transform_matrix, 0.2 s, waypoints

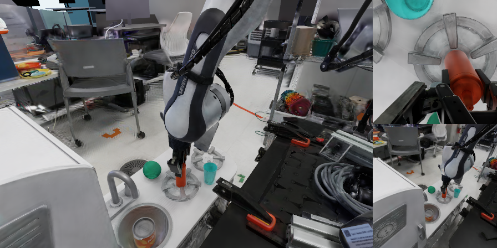R 579 -7 78, 0 0 -100, -36 93 0, 34. Camera 240 375 568, 54 -66 -52, -77 -63 0
matrix: -0.934 -0.356 0.003 0.579 -0.356 0.934 0.000 -0.007 -0.002 -0.001 -1.000 0.078; gripper: 0.034

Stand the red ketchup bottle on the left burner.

matrix: -0.934 -0.356 0.004 0.580 -0.356 0.934 0.000 -0.007 -0.003 -0.002 -1.000 0.078; gripper: 0.008
